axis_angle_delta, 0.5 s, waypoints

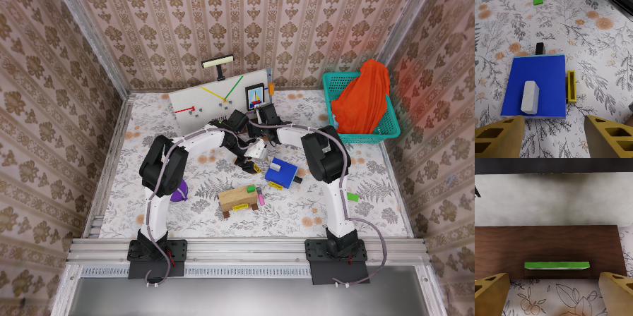R 514 -66 31, 66 22 -72, 32 -95 0, 73. L 290 -62 98, -27 -74 -62, -91 41 -10, 47. Camera -165 4 949, 49 2 -87, 0 -100 -3

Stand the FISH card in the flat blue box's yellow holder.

right position: 0.9 0.3 0.6; rotation: 0.65 -0.76 0.02 1.7; gripper: 7.4
left position: 0.0 0.0 0.0; rotation: -0.32 -0.74 -0.59 0.1; gripper: 4.8
